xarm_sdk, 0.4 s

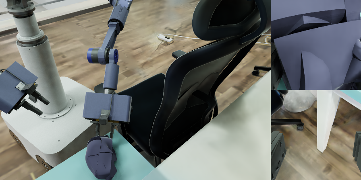R 374 -299 875, 63 34 -70, 48 -88 1, 41. L 576 -234 794, 38 -66 -64, -87 -50 0, 37. Camera 906 -510 1353, -46 62 -64, 80 60 0
right.set_servo_cartesian([374.3, -298.6, 874.7, 179.5, -45.4, 28.8])
right.set_gripper_position(421)
left.set_servo_cartesian([575.7, -233.9, 793.7, -179.9, -49.9, -60.2])
left.set_gripper_position(379)

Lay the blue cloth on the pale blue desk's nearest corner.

right.set_servo_cartesian([374.5, -298.8, 874.5, 179.5, -45.4, 28.9])
right.set_gripper_position(838)
left.set_servo_cartesian([575.7, -233.9, 791.7, -179.1, -49.8, -60.8])
left.set_gripper_position(522)
